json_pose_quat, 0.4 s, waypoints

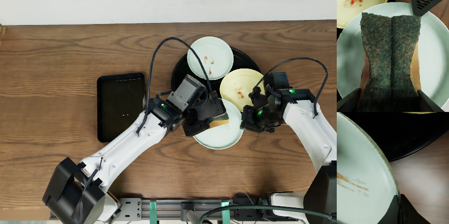R 261 -189 93, 0 31 -95, -17 -94 -30, 3. L 267 -51 153, 16 -55 -82, -96 -29 1, 49. Camera 37 44 866, 34 2 -94, 0 -100 -2
{"right": {"position": [0.261, -0.189, 0.093], "rotation": [0.155, -0.984, 0.082, 0.011], "gripper": 0.003}, "left": {"position": [0.267, -0.051, 0.153], "rotation": [0.184, 0.767, -0.566, 0.237], "gripper": 0.049}}

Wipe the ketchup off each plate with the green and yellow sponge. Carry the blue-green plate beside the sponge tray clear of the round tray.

{"right": {"position": [0.263, -0.190, 0.102], "rotation": [0.165, -0.983, 0.078, -0.005], "gripper": 0.000}, "left": {"position": [0.267, -0.061, 0.163], "rotation": [0.196, 0.757, -0.572, 0.250], "gripper": 0.005}}
